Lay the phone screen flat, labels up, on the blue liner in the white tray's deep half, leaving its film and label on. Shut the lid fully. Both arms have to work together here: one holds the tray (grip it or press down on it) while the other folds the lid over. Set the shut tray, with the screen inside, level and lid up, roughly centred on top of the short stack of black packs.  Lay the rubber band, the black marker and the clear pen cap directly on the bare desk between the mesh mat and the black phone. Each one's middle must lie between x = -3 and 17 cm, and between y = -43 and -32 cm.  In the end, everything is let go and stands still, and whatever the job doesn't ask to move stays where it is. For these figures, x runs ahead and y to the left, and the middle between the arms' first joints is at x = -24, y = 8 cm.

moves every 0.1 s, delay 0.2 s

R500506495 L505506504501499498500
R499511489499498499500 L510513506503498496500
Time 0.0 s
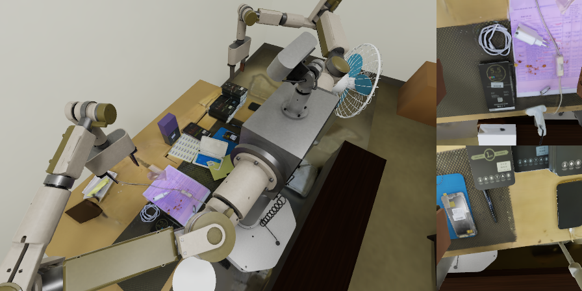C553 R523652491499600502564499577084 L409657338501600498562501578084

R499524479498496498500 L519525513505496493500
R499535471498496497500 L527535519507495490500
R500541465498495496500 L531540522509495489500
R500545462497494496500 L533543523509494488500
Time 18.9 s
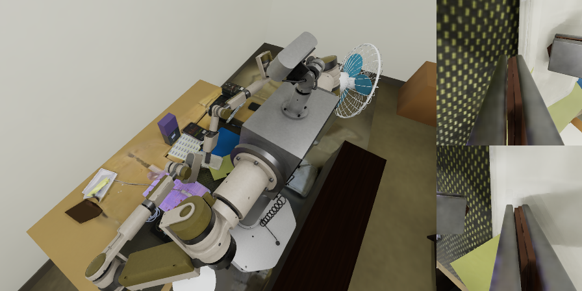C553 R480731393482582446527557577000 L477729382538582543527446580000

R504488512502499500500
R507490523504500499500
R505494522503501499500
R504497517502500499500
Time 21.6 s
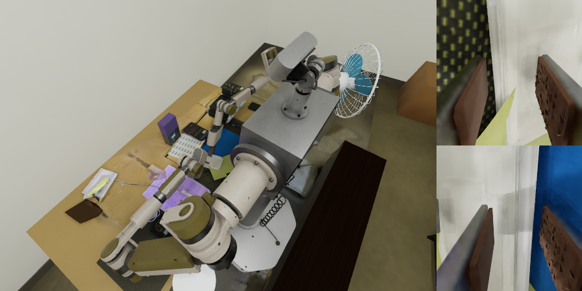C553 R485732407480588458529547584026 L479732389526588541529453583028

R498501495 L502501504500499500495
R498502495 L501500503
R498501495
R498501495
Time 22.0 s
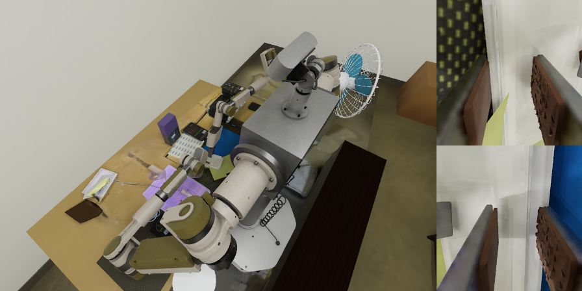C553 R484733406480589458529546584023 L480733390525588540528454584024

R498501496
R499500497
R500500498
R500499498
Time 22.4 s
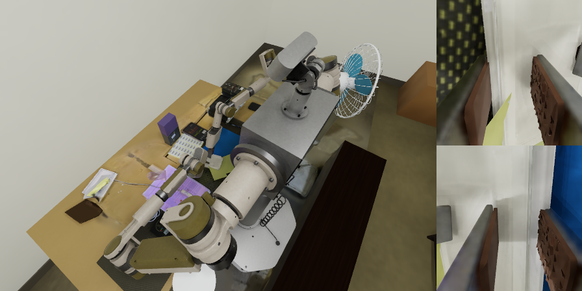C553 R483733406480589459529545584023 L479733390525588540528454584024

R499499498
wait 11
R500494499 L500494501
R500488499 L499488501
R497480504 L498480506
R495473509 L496474511
R491481519500502500500 L492481521501502500500
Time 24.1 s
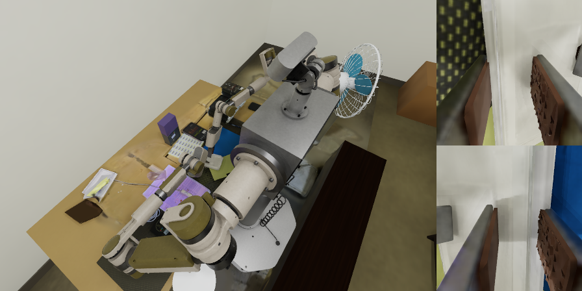C553 R483730406481589459530546584023 L479730390525588539528454584024

R489490526500503500500 L489489529501504500500
R486495533500504501500 L485496536500504501500
R484498540500505500500 L483497542501505501500
R484499542500506500500 L484498544501506500500
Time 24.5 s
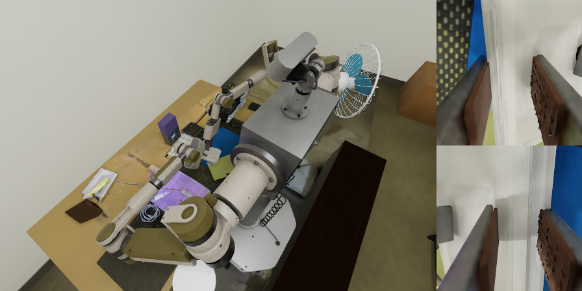C553 R480724415479589459533546583023 L475724399527588539531454583024

R483499541500506501500 L481499544500505500500
R484499542500505500500 L482499544500505500500
R484499542500505500500 L484499544500505500500
R483499541500506501500 L484499544500505500500
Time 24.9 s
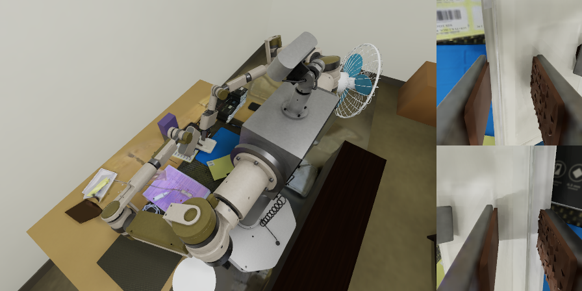C553 R473724433476589461539546580023 L468724417530588537538454580024

R483500542500506500500 L484498546500505500500
R486499536500505500500 L487498539500505500500
R487499531500504500500 L488498535501504500500
R492506519 L493506522
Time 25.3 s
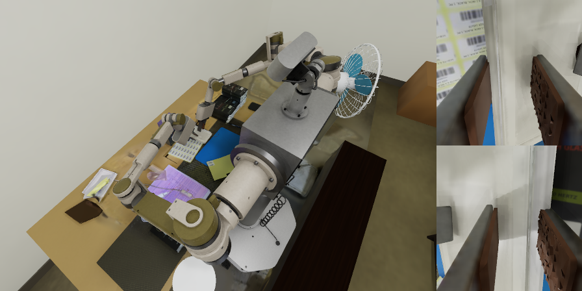C553 R467723451473589463546546576023 L460724436532588534545454576024

R495512510500502500500 L497512513500501500500
R498513503 L499513505
R499511499 L501511502
R500506498 L501506501
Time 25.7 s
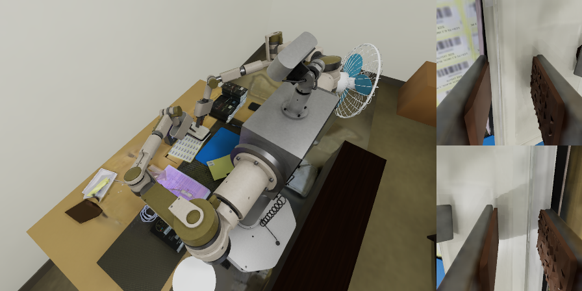C553 R464726459471589464549546574023 L456727444533588534548453575024

R500501499
hold
hold
hold
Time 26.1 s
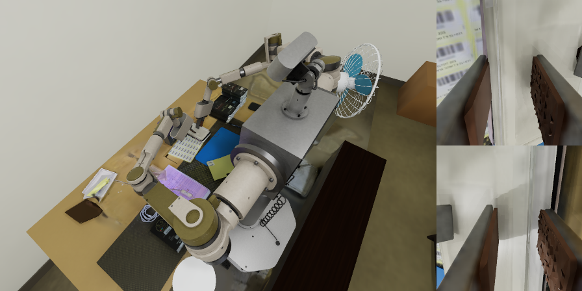C553 R464728459471589464549546574023 L456729444533588534547454575024

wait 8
R503499503 L498499496
R505498507 L495498491
R506488509 L493488490
R506477509 L493478491
R506480506499511498500 L497480481498503501500
R507487502498521496500 L499485470496507501500
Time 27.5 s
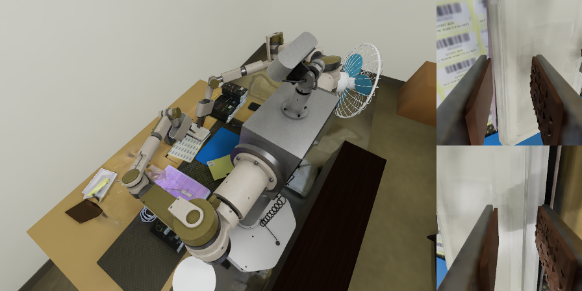C553 R466724460471588463548547574022 L455724441534588534547453574023

R510495498497528494500 L502491456494511502500
R511500496496534492500 L504495446493513503500
R513502494496535492500 L506497439492514503500
R512502494496535492500 L505497439492515503500
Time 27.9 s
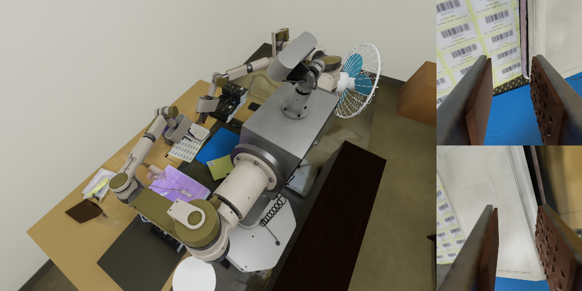C553 R469720460466590471575544550022 L456719426535591523558459571023

R512502494496535492500 L505497438491516503500
R511502494496535492500 L505498438491515503500
R511502493496535492500 L506499437491516503500
R511501492496535493500 L506501436491517503500
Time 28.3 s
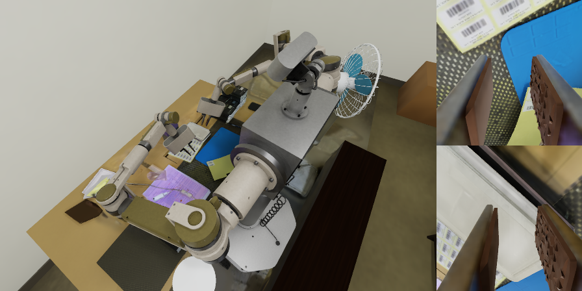C553 R474721458465592485594535498022 L459718399534594502575471560023

R511501493496535493500 L507504438491517503500
R511502493495535492500 L507506438490517503500
R511501492495535492500 L507506437490518504500
R511501493496535492500 L507506437490518504500
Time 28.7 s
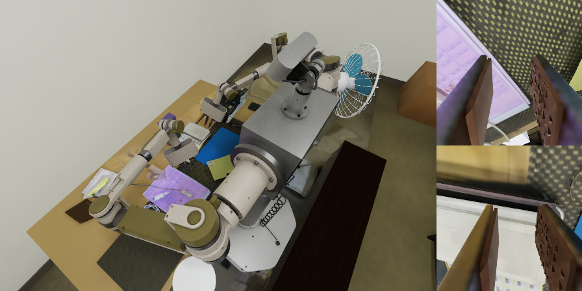C553 R480722456473596498577520440022 L462719368526594478591484539023

R510501493496535492500 L508506438490518503500
R510501492496536492500 L508506437490518503500
R510501492496535492500 L507511446493513502500
R510501493496534492500 L506515454495508501500
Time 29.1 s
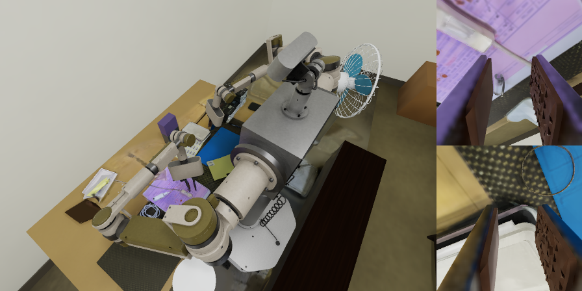C553 R486723452486599503534508406022 L465721341512590458599494514023

R508506494496530494500 L504515466497503500500
R507512494497525495500 L503515479
R506520497498517496500 L500510488
R504525497498510497500 L500506495
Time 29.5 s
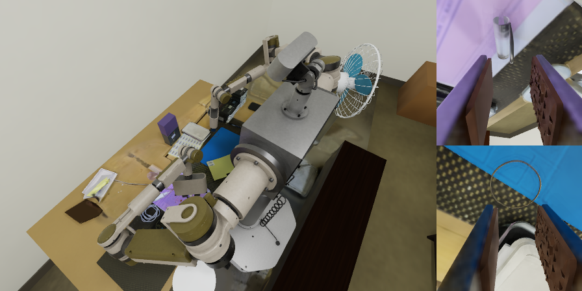C553 R489725450497600502488501401022 L466728326508588454600495507023

R502518498499505498500 L500503499
R500509499
R500504500
hold
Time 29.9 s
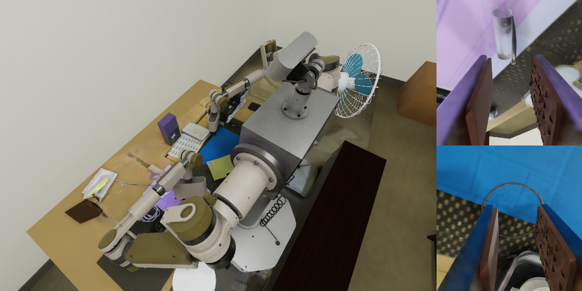C553 R491732450501600500479501402022 L467729325508588453600495507023

hold
hold
R501501500500500500534 L499504500500500500512
R503503502500500500534 L499508501500500500512
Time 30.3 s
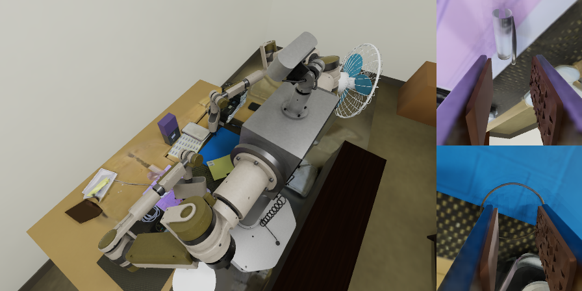C553 R491732450501600500479501402022 L467729325508588453600495507023

R503506502500500500514 L499509501
R502509501 L499509500
R501507500 L500506500
R501505500 L500504500
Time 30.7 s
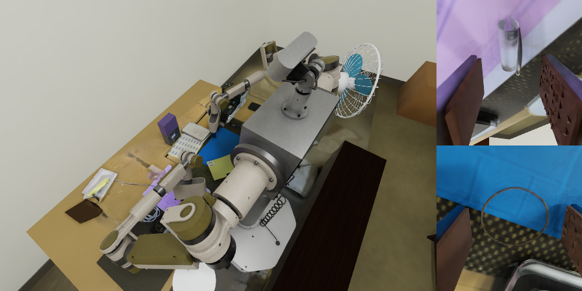C553 R491735450500600500480500402056 L466733325508588453600495507035

R500503500 L500503500
hold
hold
hold
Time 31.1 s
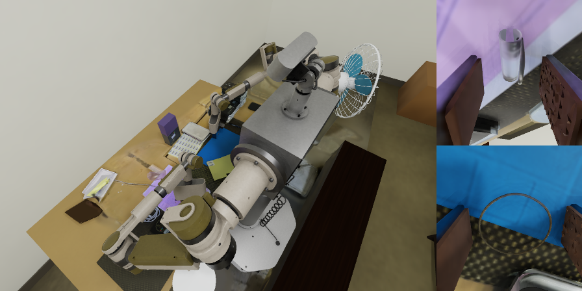C553 R492736450501600500480500402056 L466734325508588453600495507035

R500500501500500500479 L500500500500500500473
R500500501500500500479 L500500500500500500473
R500500500500501500490 L500500500500500500492
R500500500500501500491
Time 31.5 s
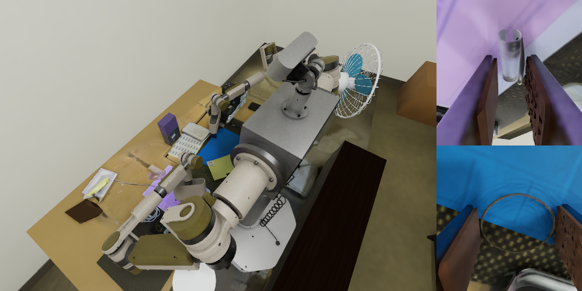C553 R491736449500600500480500402046 L466734325508588453600495507014

R500500500500500500491
hold
L500500500500500500504
hold
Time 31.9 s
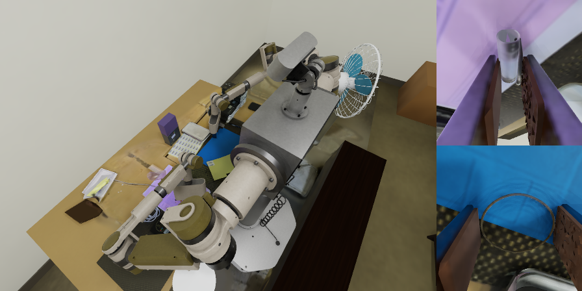C553 R491736449500600500480500402045 L466734325508588453600495507012

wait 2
R502493501 L500492503
R505486502500501500490 L500485505
R520488505500505499490 L504480519500494501500
R533490509500507498490 L508476531500489501500
R547491513499509497490 L511484545501487500500
R555490516499511497490 L513494554501484500500
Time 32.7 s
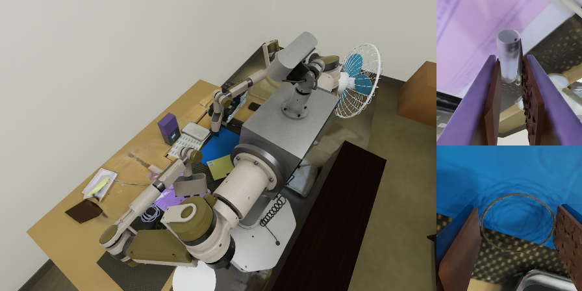C553 R499732451502600499474500403045 L468726332512588454599495515012

R555493528500511498490 L514498559500482500500
R551496539500511499490 L515499560500482500500
R547499546500510499490 L515500561500482500500
R544501552500510499490 L516500561500482500500
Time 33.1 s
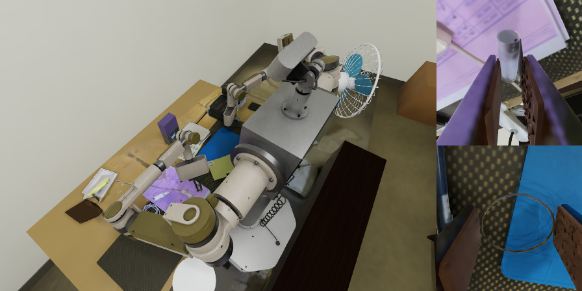C553 R519728460505600498461500408045 L473725353522588458592495538012

R542501552500510499490 L516500562500481500500
R541501549500510500490 L516500562500481500500
R531510538501507502490 L517500562500481500500
R521518528503504503490 L517500561500482501500
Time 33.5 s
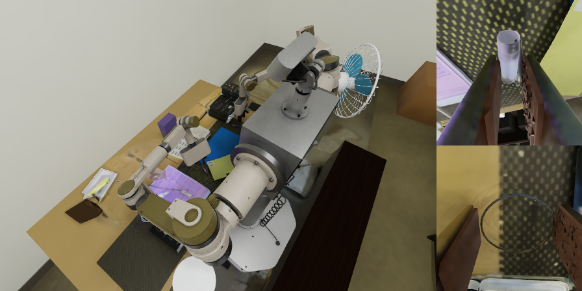C553 R539728483505600497447500415045 L480725383535588467575495566012

R513520516502502502490 L515500557500483500500
R507518507501501501490 L513500551500484500500
R503510502 L512509538500489500500
R502503500 L508519527500492500500
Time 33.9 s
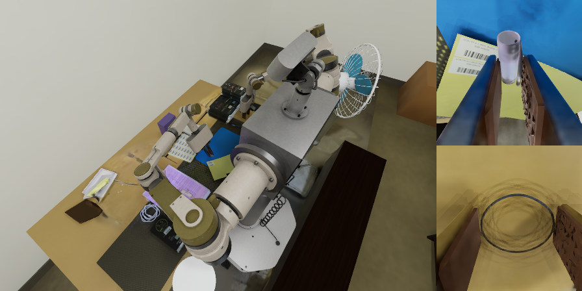C553 R545735490501600500444500417045 L486726405541588477557495582012

L506519514500496500500
L503516505
L502508502
hold
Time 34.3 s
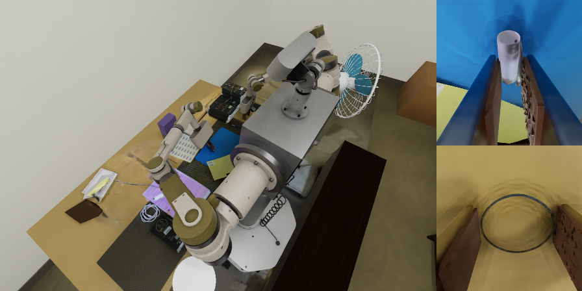C553 R545736491501600500444501417045 L488733415543588481549495587012

hold
hold
R499500500500500500514 L500500500500499500540
R500500500500500500509 L500500500500499500540
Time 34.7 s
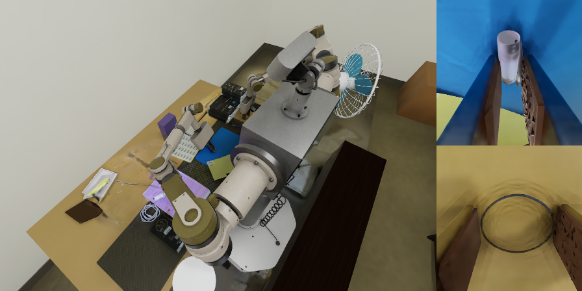C553 R545736491501600500444501417045 L489734415543588481549495587012

L500500499500500500526
L499500500500500500505
hold
hold
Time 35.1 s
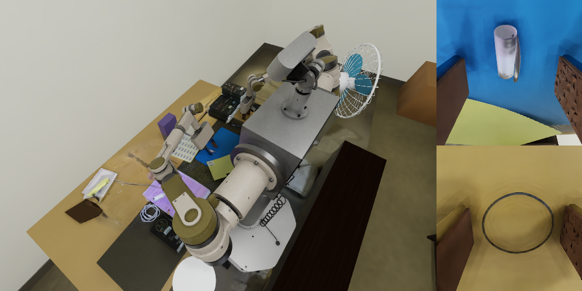C553 R545736491501600500444501417055 L489733415543588481548495587056

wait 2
R499492499 L500492499
R499484498 L500483499
R492482491499498499500 L488476490502501503500
R487482484499496498500 L478471481503502506500
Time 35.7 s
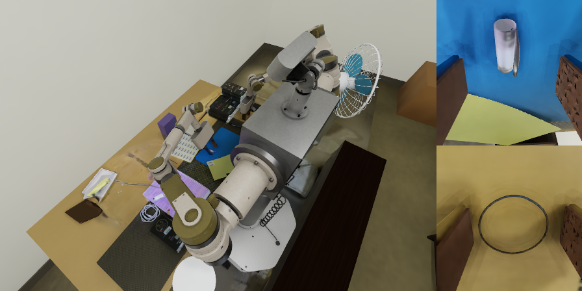C553 R545735490501600500444500417055 L489731415544588481548495587056

R477489470498494497500 L465477470505503510500
R470497461497493495500 L459483463506504512500
R470500460497493495500 L456485461506504511500
R470500460497493495500 L456485460506504512500
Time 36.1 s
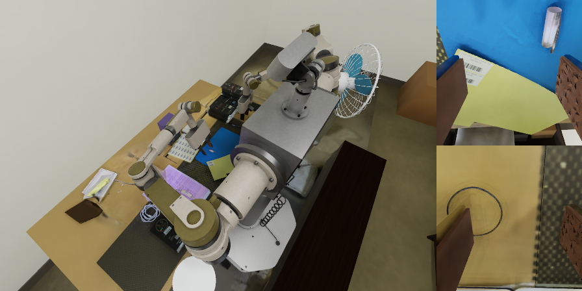C553 R538729479507600497450501413055 L477720403531594486553495585056

R479505473497495496500 L455486460506503512500
R487510484498497499500 L457485460507504512500
R495506492 L458485461506504511500
R499502497 L460486463505503511500
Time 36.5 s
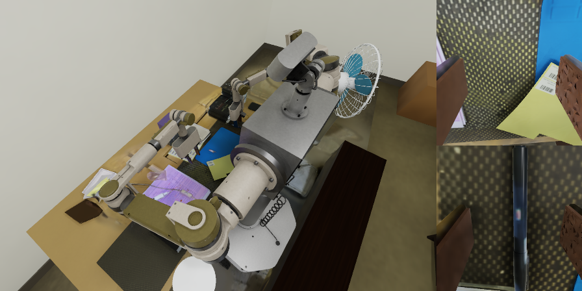C553 R529730468512599494456500410055 L461715388515599493559497581056

L471490473504502508500
L483494483503501504500
L491497492
L497499498
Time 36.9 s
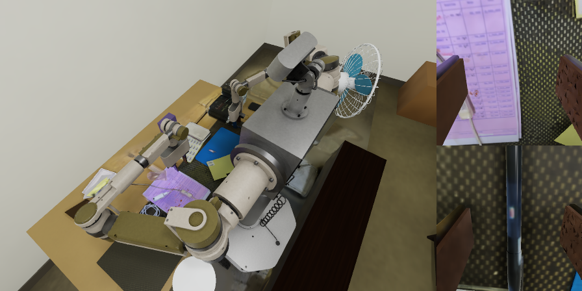C553 R528731467512599494457500410055 L447709374501600500562499578056

hold
hold
hold
R501504500500500499482
R501508500500499500482
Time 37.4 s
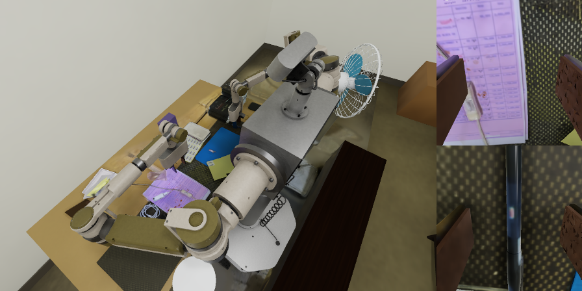C553 R528731467512599494457500410055 L446709374500600500562500578056

R500510500500499500493
R501511501
R500506500
hold
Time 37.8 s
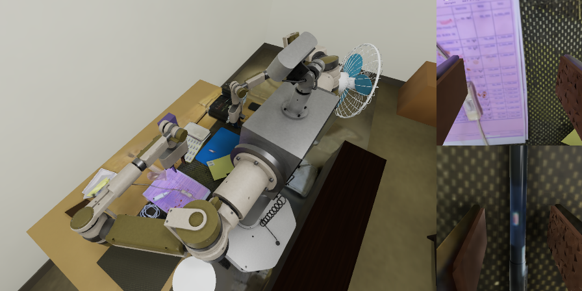C553 R528734467513599494457501410037 L446709374500600500562500578056

hold
hold
hold
R500500500500499500470
R500500500500499500470
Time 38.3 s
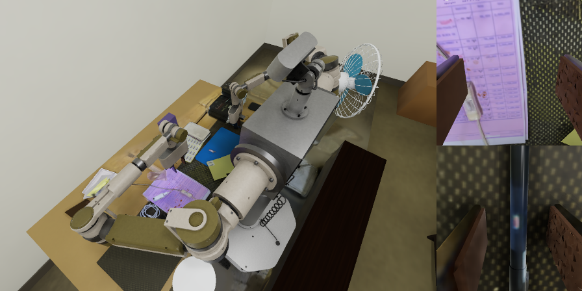C553 R528735467513599494457501410037 L446709374500600500562500578056

R500500500500500500490
hold
hold
hold
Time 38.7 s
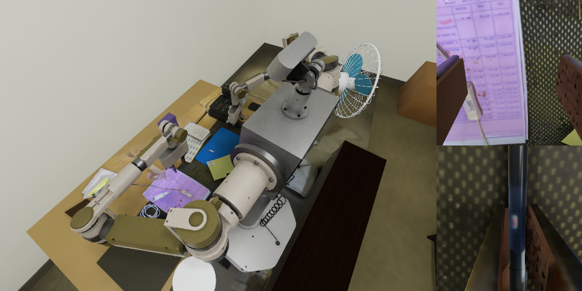C553 R528735467513599494458501409010 L446709374500600500562500578056

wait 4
R507498497
R514496494
R522491494
R528487494
R528492511500503500500
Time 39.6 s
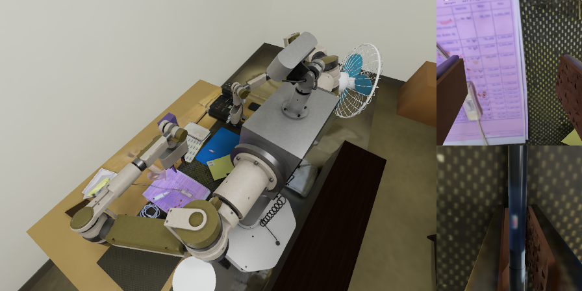C553 R532734465513599494458500409010 L446709374500600500562500578056

R527497527500505500500
R529498538501506500500
R533498544501507500500
R534498544500507500500
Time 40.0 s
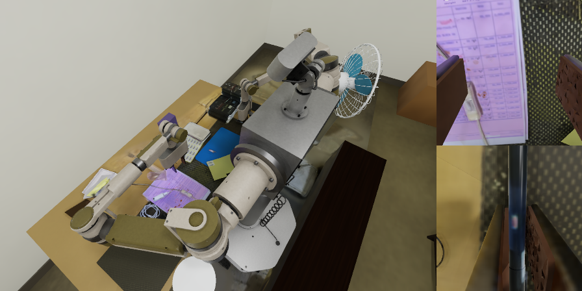C553 R546731474513599494453501412010 L446709374500600500562500578056

R533498543500507500500
R524503535501506499500
R516508526500504499500
R507513514
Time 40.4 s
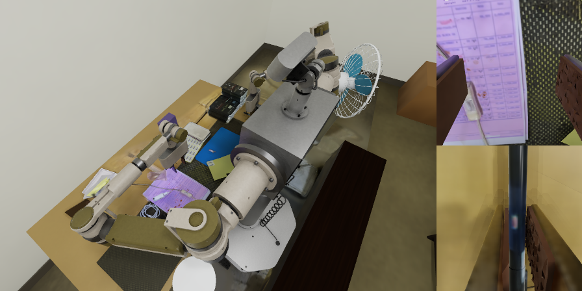C553 R557731489513599493446501416010 L446709374500600500562500578056

R502514506
R501509501
R501502500
hold
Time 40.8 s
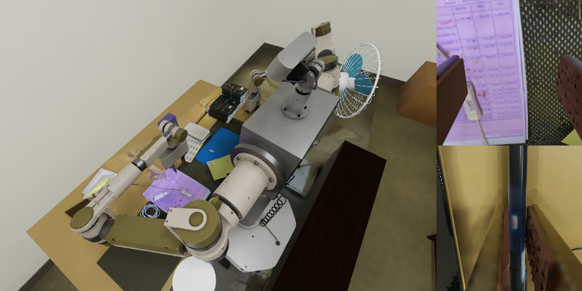C553 R560735495513599492444501417010 L446709374500600500562500578056

hold
R500500500500500500525
R500500500500500500525
R500500500500500500509
